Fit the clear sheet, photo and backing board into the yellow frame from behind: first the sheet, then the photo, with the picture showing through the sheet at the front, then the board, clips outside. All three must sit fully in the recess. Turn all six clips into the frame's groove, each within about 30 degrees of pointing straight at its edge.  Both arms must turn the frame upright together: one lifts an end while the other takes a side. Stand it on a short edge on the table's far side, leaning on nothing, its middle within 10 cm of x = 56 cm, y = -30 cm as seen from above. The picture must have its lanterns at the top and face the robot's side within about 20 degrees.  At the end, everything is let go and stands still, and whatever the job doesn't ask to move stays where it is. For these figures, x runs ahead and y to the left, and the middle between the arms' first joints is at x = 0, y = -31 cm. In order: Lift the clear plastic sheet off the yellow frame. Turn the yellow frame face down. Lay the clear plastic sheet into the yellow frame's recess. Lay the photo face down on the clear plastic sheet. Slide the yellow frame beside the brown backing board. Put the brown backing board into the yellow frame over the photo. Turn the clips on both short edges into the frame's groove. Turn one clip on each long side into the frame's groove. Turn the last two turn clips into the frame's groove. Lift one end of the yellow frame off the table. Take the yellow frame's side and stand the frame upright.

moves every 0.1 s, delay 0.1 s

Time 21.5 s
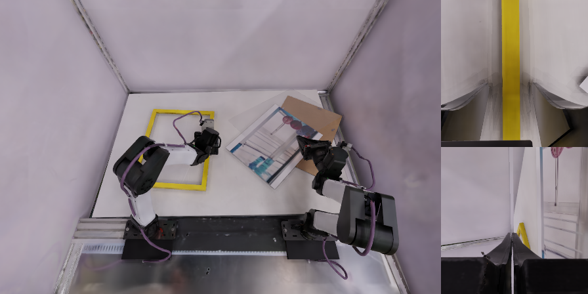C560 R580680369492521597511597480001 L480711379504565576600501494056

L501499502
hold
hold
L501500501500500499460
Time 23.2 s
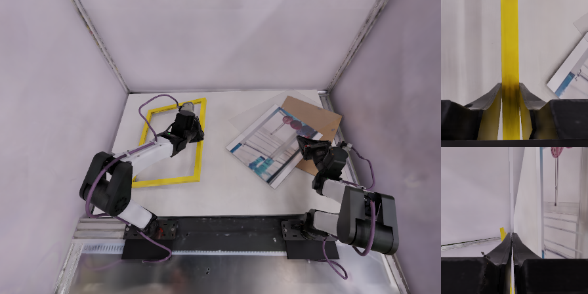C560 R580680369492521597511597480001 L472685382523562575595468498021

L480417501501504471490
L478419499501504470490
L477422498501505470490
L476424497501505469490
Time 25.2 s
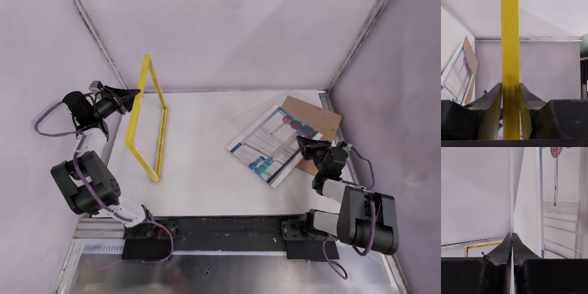C560 R580681369492521597511597480001 L421634390563501578501400501021

L502501495501503499490
L502501496
L501501496
L501501497
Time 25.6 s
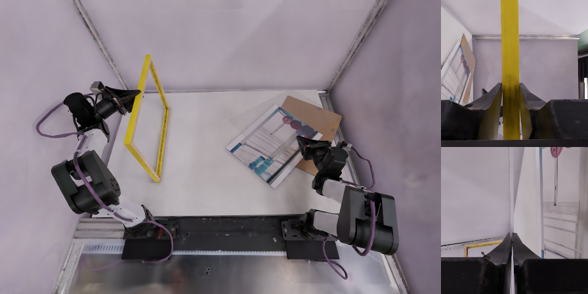C560 R580681369492521597511597480001 L422634390564500577499400501021

L501501497
L501501497
L501501497
L500501498
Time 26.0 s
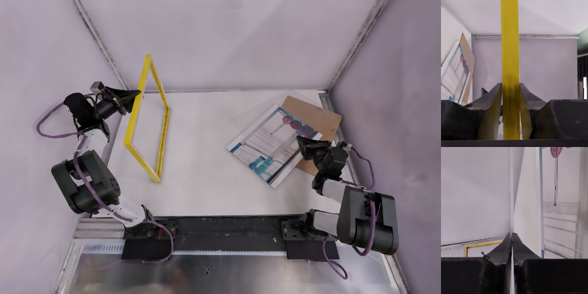C560 R580681369492521597511597480001 L422634390564499576499400500021

L500501498
hold
hold
hold
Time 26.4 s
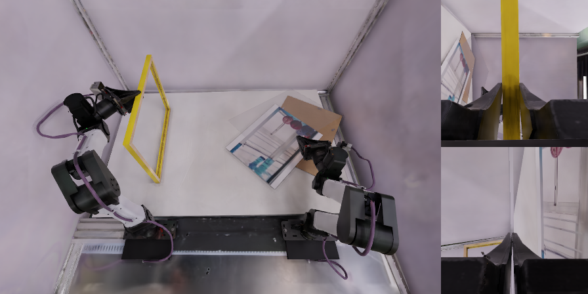C560 R580681369492521597511597480001 L422634389565499576498400500021

L500501499501500501540
L500500499501500501540
L500500500500500501540
L499498502500499500528
L499497502500499500524
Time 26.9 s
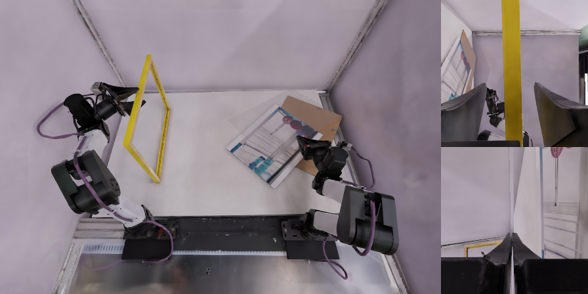C560 R580680369492521597511597480001 L422634389566499575500400499066

L499497502499498500515
L491495503499496507500
L482493503499494515500
L478487501500495523500
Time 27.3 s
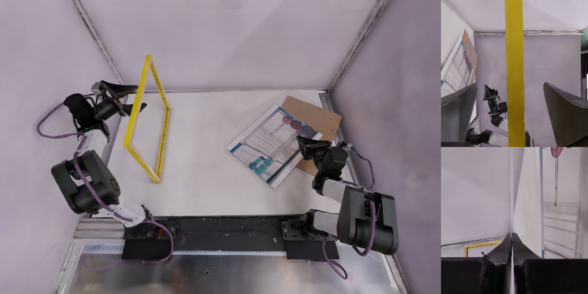C560 R580680369492521597511597480001 L421635389566502575502400500085

L478485499500496528500
L485491496498498530500
L491499495495499531500
L496508495492499531500
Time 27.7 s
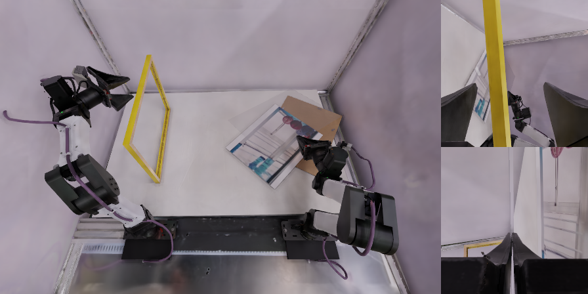C560 R580680369492521597511597480001 L414625390560514579530405494085

L500512495490498532500
L505511494491498534500
L511507494492499536500
L512505494493499538500
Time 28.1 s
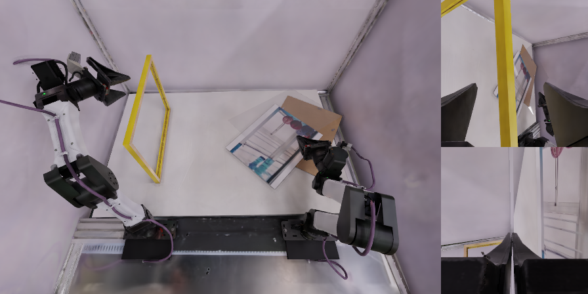C560 R580680369492521597511597480001 L413623390549534580558419498085

L510504495493498540500
L507505495493497541500
L506506495493496543500
L505506495494496544500
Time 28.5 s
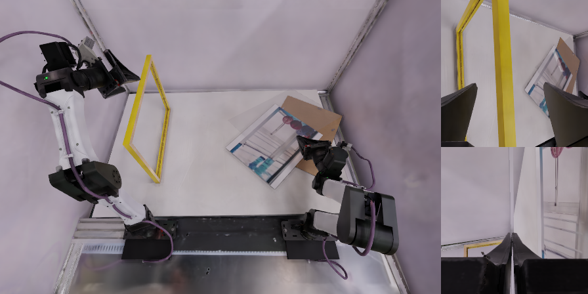C560 R580680369492521597511597480001 L419621390534551579584446498085

L504506495494495545500
L502504496495494546500
L500503498497494547500
L498503498498493547500
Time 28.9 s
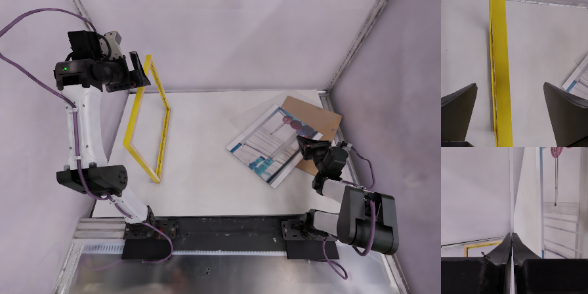C560 R580680369492521597511597480001 L425622390511563577599485498085

L496501499499493548500
L495501499500492547500
L495500500501492547500
L495496501504493546500
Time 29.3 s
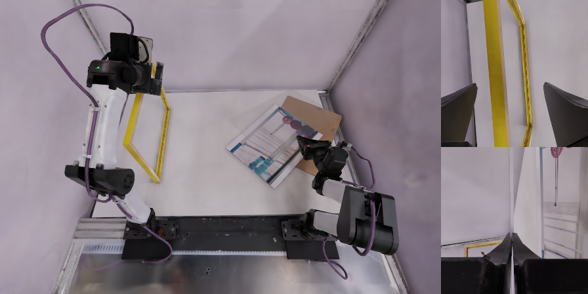C560 R580680369492521597511597480001 L431626389484565575596529496085

L494490501506493545500
L494486500508493543500
L494480499510494542500
L493479497511494540500
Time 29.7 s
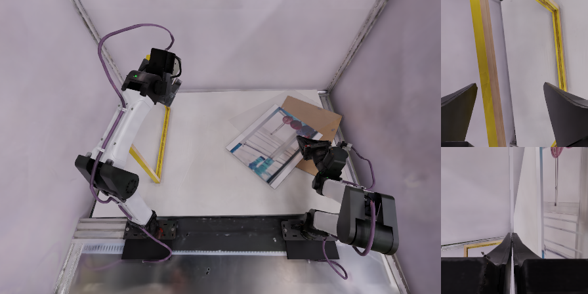C560 R580680369492521597511597480001 L433633390459555573574566491085

L492480497512495538500
L489480497512495536500
L487480497512495534500
L485478497512495532500
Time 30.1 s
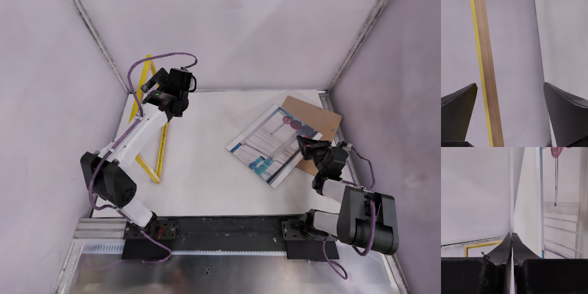C560 R580680369492521597511597480001 L432637390443535574543590490085

L485477496512496530500
L484475495512496528500
L482473494512497526500
L485469493513496517500
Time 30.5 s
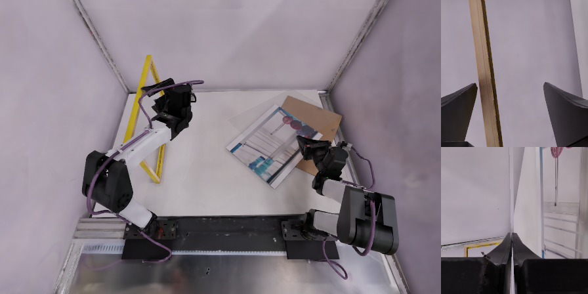C560 R580680369492521597511597480001 L429641391437515576510599489085

L489468492513496508500
L493469492512496502500
L495478492509497499500
L496486492507497498500
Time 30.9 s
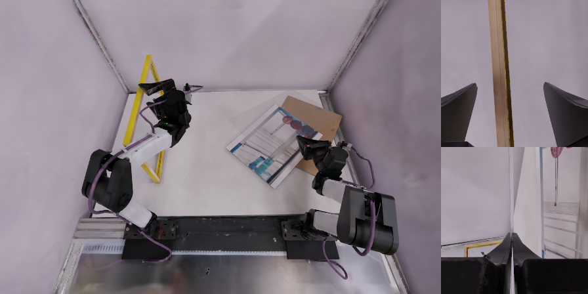C560 R580680369492521597511597480001 L427636391436502577497600495085

L496489492506498498500
L496491493505498497500
L498494495503499498500
L499498497
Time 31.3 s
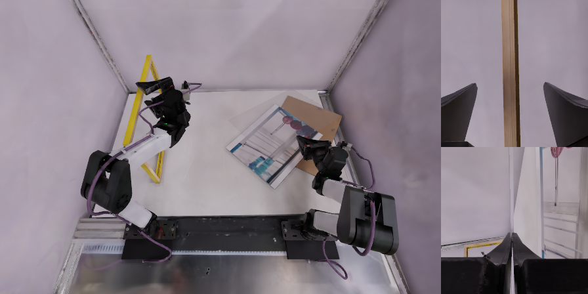C560 R580680369492521597511597480001 L426633390434499575498600500085

hold
L501503501
L501504502
L501504502
L501503502
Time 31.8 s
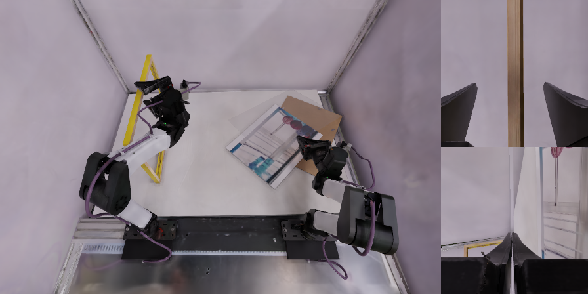C560 R580680369492521597511597480001 L426632389434498575499600501085

L501503502
L501503501
L501503501
L501503501
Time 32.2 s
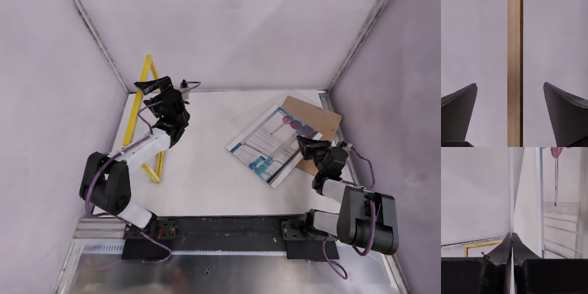C560 R580680369492521597511597480001 L426632389434498575500600502085

L501503501
L501502501
L501502501
hold
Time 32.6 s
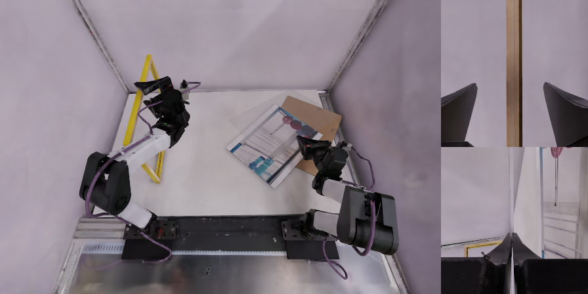C560 R580680369492521597511597480001 L426632389434499575499600501085

hold
hold
L500501501500500500460
L500501501500500500460
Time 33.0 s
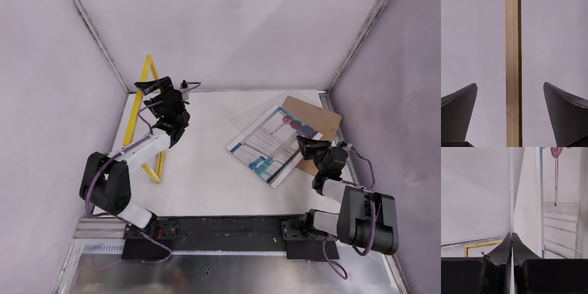C560 R580680369492521597511597480001 L426632389434499575499600501079

L500501501500500500460
L501501501500500500460
L500501501500500500460
L500501501500500500474
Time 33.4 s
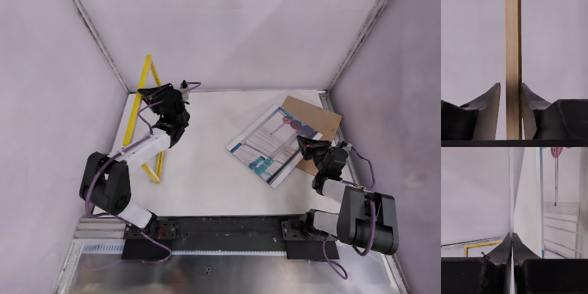C560 R580680369492521597511597480001 L426633389434499575499600501020

L500499500501500500486
L500498500501500500486
L500498500501500500486
L500498500
L500498500
L500498500
hold
L500498500
L500498500
L500498499
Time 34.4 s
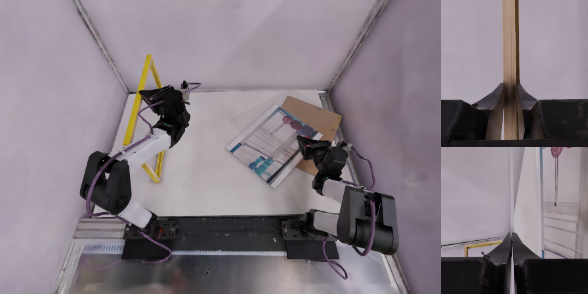C560 R580680369492521597511597480001 L426633390434499575499600500015

L500498499
L491494498501500492490
L481491497501500484490
L473492495501501477490
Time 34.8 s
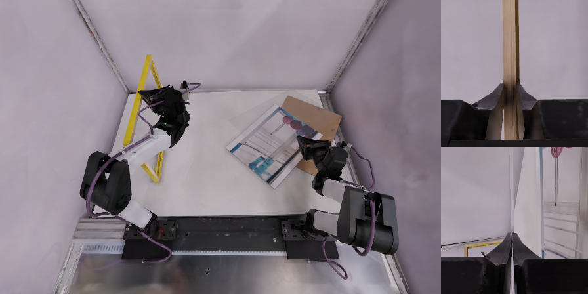C560 R580680369492521597511597480001 L425633390433500575500600500015

L469495494502502472490
L470502491502503470490
L472509490502503469490
L473517489502502469490
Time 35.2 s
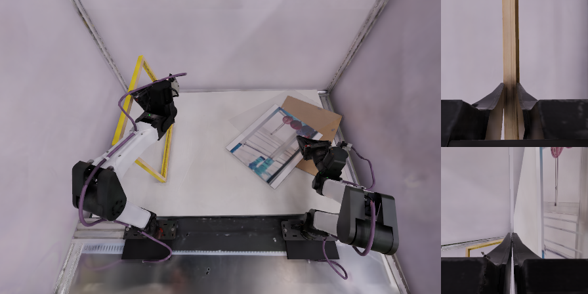C560 R580680369492521597511597480001 L415634390435515575523597500015

L475522490502502469490
L477529490502503468490
L480535491502504467490
L483543492502504466490
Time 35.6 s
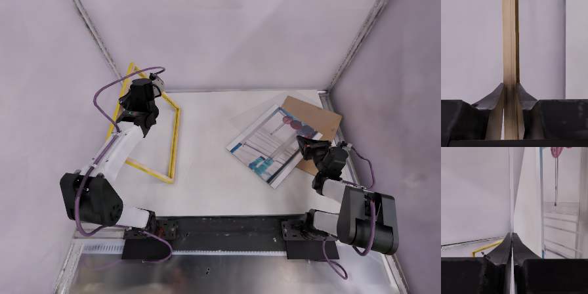C560 R580680369492521597511597480001 L404640387441530574547588501015

L485548491502504467490
L487554491501504467490
L490558492501504467490
L492562493501504467490
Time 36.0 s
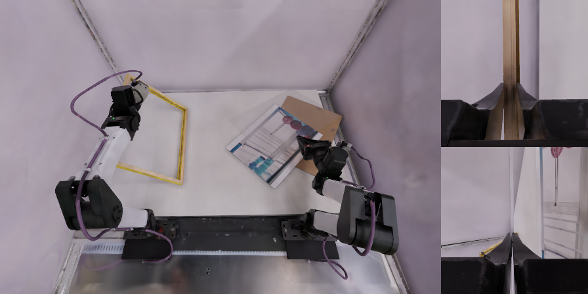C560 R580680369492521597511597480001 L395654385451545575570572503015

L495563493501505468490
L497565494501505469490
L497566496501506469490
L499570498501506469490
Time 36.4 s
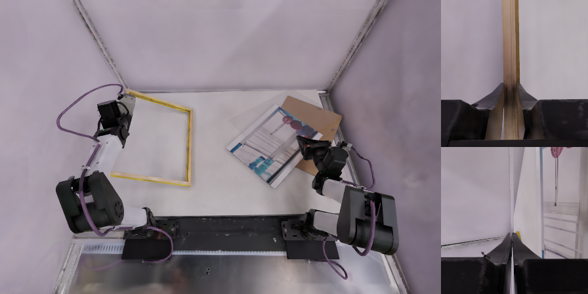C560 R580680369492521597511597480001 L388672381465556575587549505015

L500571498501506470490
L504565498502506473490
L508557499502507476490
L510547501502507480490
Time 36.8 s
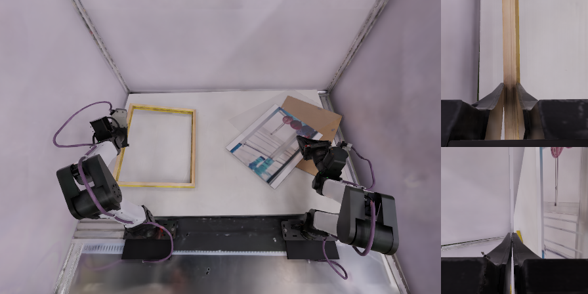C560 R580680369492521597511597480001 L384694379481564575597523505015

L510540502502506482490
L511530502502505486490
L510522501502504489490
L508513501502504492490
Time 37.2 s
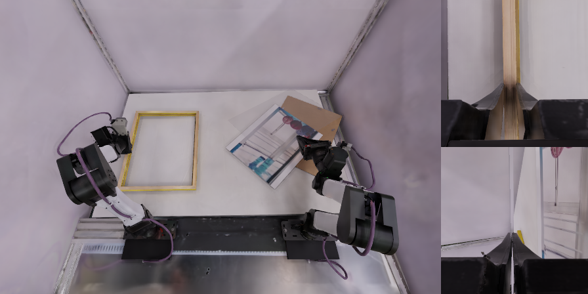C560 R580680369492521597511597480001 L385707379494565576600507502015

L505509501502503494490
L504504502502502495490
L504501502502502496490
L504500501501502497490
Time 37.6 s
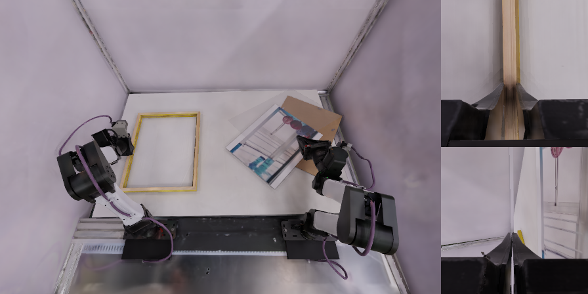C560 R580680369492521597511597480001 L386710379497565576600503501015

L504500501501502497490
L504500501501502497490
L504500501501502497490
L504500501501502497490
L504500501
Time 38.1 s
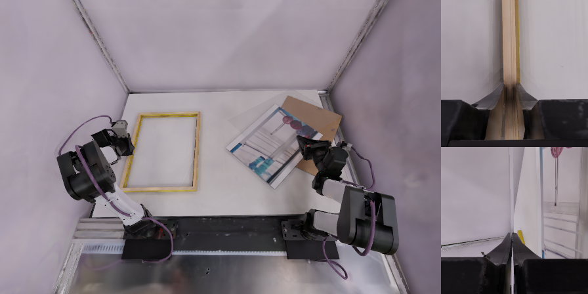C560 R580680369492521597511597480001 L386710379498565576600502501015

L504500501
L503500500
hold
hold
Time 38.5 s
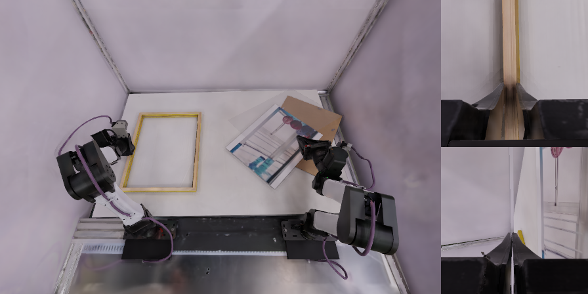C560 R580680369492521597511597480001 L387710379500564577600500499015

hold
hold
L500500499499499500536
L500500499499499500536
L501480500499499500532
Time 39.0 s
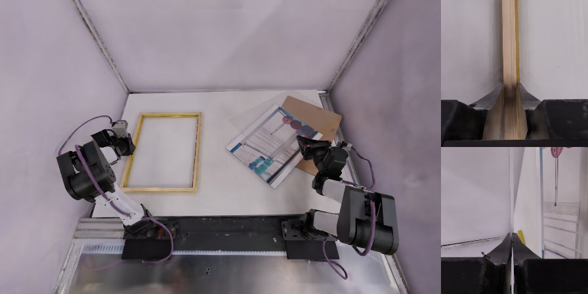C560 R580680369492521597511597480001 L387710379501564577600500499032

L500460500
R482502501500492500500 L506442514499495501500
R463504502500484500500 L509428530501491502500
R445505503500476500500 L517432542499487502500
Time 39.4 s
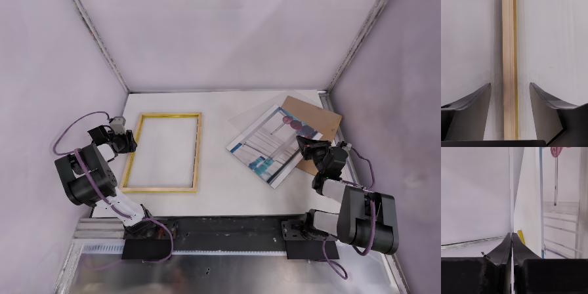C560 R579681369490522597511597479001 L388701381501564577600499500049

R436501503502472500500 L523446543495484500500
R435495503505471500500 L517462533492482499500
R436493503507471500500 L510474525491481499500
R432494502507471500500 L502489513490482499500
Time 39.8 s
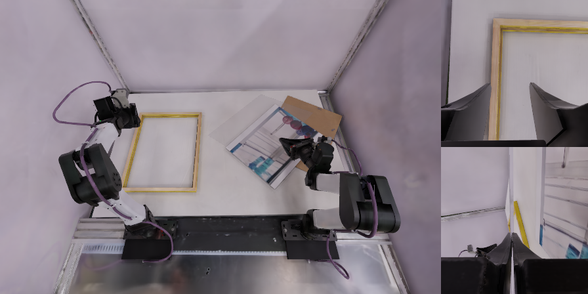C560 R561685370465525590514597478001 L397680398496560580600500505049

R428495500507472500500 L499494507491484499500
R425495496507474500500 L497496503493487500500
R424495494506476500500 L496495502495490502500
R426496492505479501500 L495496500496493502500
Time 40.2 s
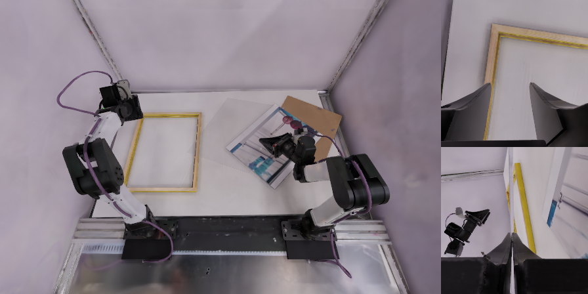C560 R538687370441523577518597484001 L399677403490565576599497515049

R427497492504482501500 L495498499497494503500
R428498492503486501500 L495498499498495503500
R430499493502489502500 L495498500498496503500
R431499495502491502500 L495497500499496503500
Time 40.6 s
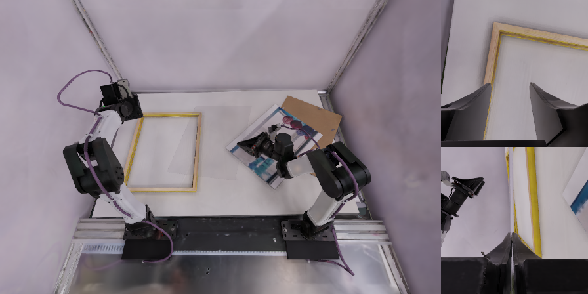C560 R514687367424522562520597490001 L399677403489566574598497518049

R432500496501492502500 L496497500499496503500
R432500497500493502500 L496497501499497503500
R432500496500493502500 L497497501499498502500
R442502497499494501500 L498498501
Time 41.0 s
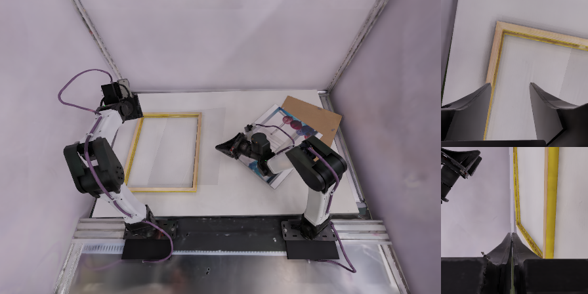C560 R490688364416520551520598495001 L398677403486567573598499520049

R452505497497495500500
R466508499496498499500
R474507500496499499500
R483507500497500499500
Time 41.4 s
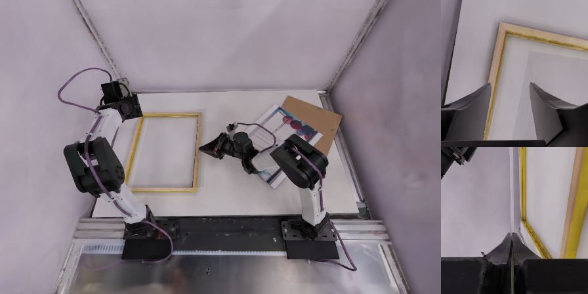C560 R474687362412518543518598497001 L398676403484567573598500521049

R488506500
R493505501
R496504502
R497503502
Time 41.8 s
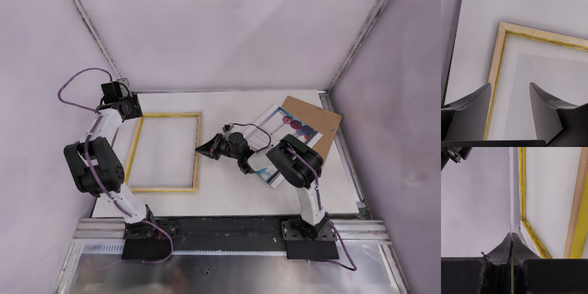C560 R471689362411519542518598496001 L398676403484567572598500521049

R498503502
R498503502
R498502501
R499502500
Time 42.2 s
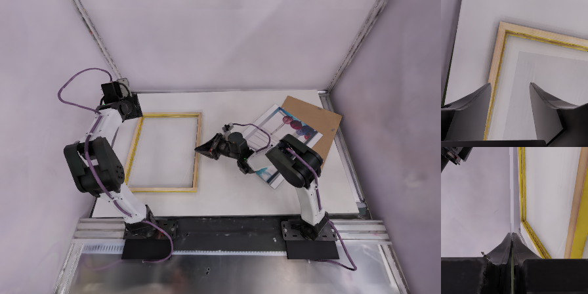C560 R470689362412519543519598495001 L398676403484567572598500521049

hold
hold
hold
hold
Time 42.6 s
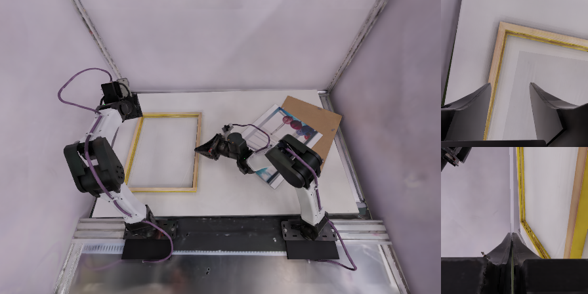C560 R470689362412520543519598494001 L398676403484567572598500521049

hold
R495502505
R489504509501500500500
R484506513
R483507513502500499500
R483507512
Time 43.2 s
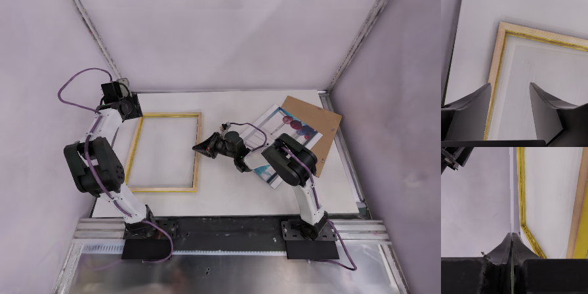C560 R467690365412519544519598495001 L398676403484567572598500521049

R483507512502501499500
R484506511
R487507510
R490505508
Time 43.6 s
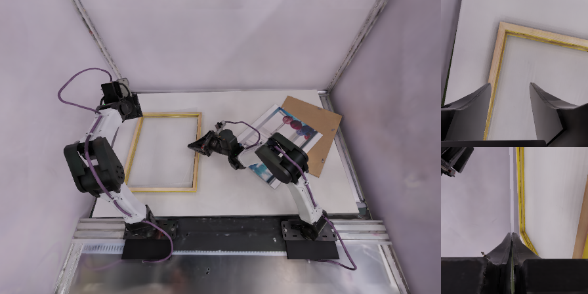C560 R461693369412519544519598495001 L398676403484567572598500521049

R493504506
R496502504
R498500502
hold
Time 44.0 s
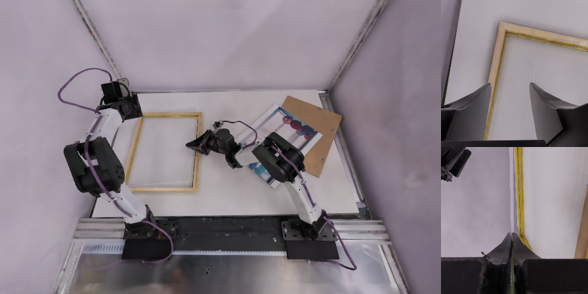C560 R459694371413519545519598495001 L398676403484567572598500521049

hold
R500502500
R499504500502500498500
R500506500
R500508500501500498500
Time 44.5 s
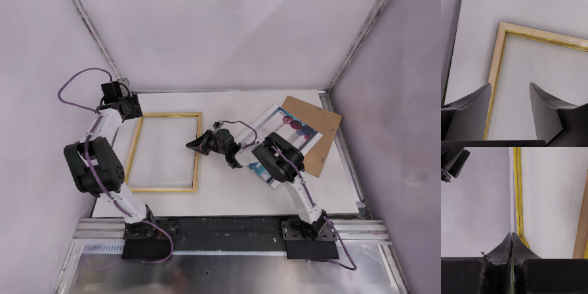C560 R459695371413520545520598494001 L398676403484567572598500521049

R500509500
R500509500501500498500
R500508500
R500508499
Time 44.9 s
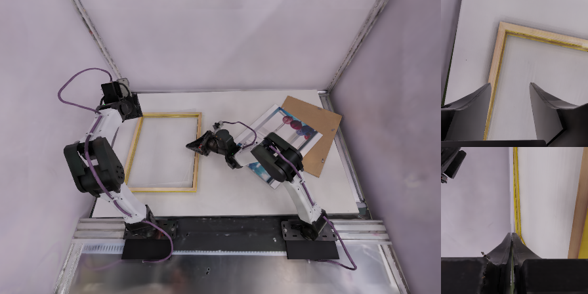C560 R459696371413521545520598494001 L398676403484567572598500521049

R501508499
R501508499
R501508499
R501508499
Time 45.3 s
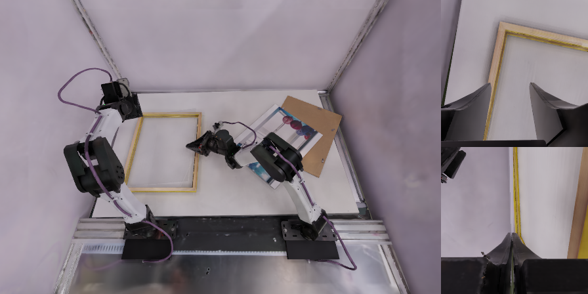C560 R459696371413520545520598494001 L398676403484567572598500521049

R501508499
R501507499
R501506499
R501505499
